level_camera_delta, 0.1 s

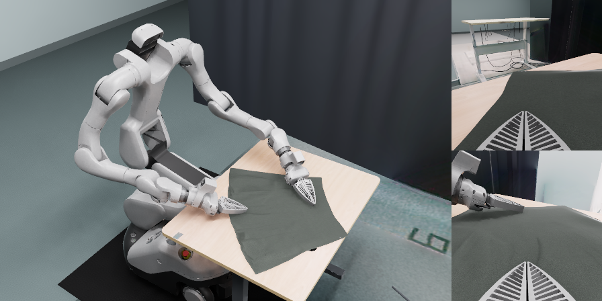R 71 1208 1350, 93 36 7, 7 0 -100, 0. L 352 1207 1393, 38 36 -85, -92 1 -40, 0. Base. Camera 1227, 0 56 83, 100 0 0

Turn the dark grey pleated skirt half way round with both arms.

R505500478500500500500 L494500527500500500500 B500500500
